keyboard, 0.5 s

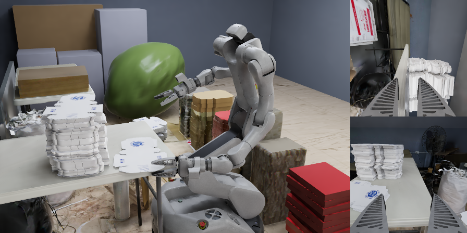R -96 646 2039, -88 36 -31, -33 0 94, 119. L -96 806 1497, -99 0 -13, 0 -100 0, 49. Camera 814, 0 34 94, 100 0 0

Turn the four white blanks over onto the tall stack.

R> x5 L> d1 f1 w2 x5
